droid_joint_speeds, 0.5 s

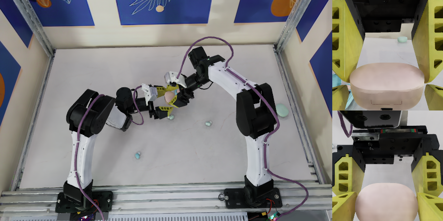R joints 23 121 99 -52 -50 -68, 373 -15 127, -13 78 -62, 99 15 -2, 60. L joints -23 129 52 76 57 -1, 372 -11 100, 16 -99 -1, -99 -16 2, 75. Camera -179 -1 959, 51 0 -86, -2 -100 -2

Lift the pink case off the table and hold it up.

[0.00, 0.00, 0.00, 0.00, 0.00, 0.00, 0.41, 0.00, 0.00, 0.00, 0.00, 0.00, 0.00, 0.41]
